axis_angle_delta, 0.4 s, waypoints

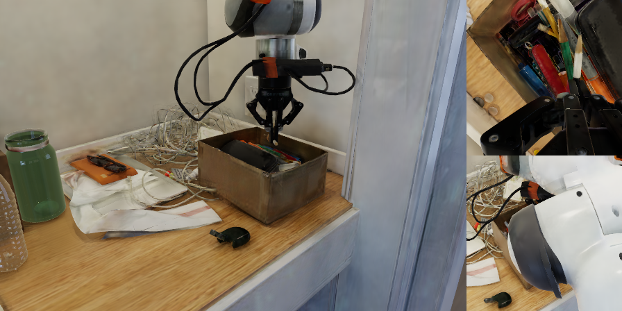R 632 -298 118, -10 11 -99, 70 71 1, 7. Camera 141 387 424, 62 -69 -39, -74 -67 0

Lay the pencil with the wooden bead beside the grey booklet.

position: -0.8 5.7 6.0; rotation: -0.96 -0.06 -0.26 0.8; gripper: 0.0
